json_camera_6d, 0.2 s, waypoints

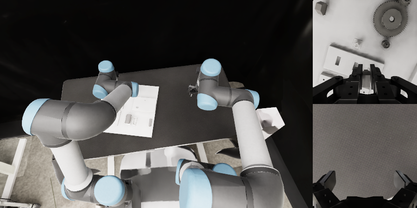R 235 -45 1002, 7 35 93, 98 15 -13, 85. L -256 -43 1210, 2 53 85, 98 -19 10, 11. Camera 1085, -2 -51 -86
{"right": {"position": [0.235, -0.045, 1.002], "rotation": [0.187, -0.925, 0.331, 0.980, 0.152, -0.128], "gripper": 0.085}, "left": {"position": [-0.256, -0.043, 1.210], "rotation": [-0.213, -0.829, 0.518, 0.977, -0.190, 0.097], "gripper": 0.011}}

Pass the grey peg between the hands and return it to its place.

{"right": {"position": [0.225, -0.050, 1.020], "rotation": [0.117, -0.944, 0.310, 0.991, 0.092, -0.094], "gripper": 0.085}, "left": {"position": [-0.252, -0.049, 1.205], "rotation": [-0.255, -0.826, 0.502, 0.967, -0.229, 0.116], "gripper": 0.000}}
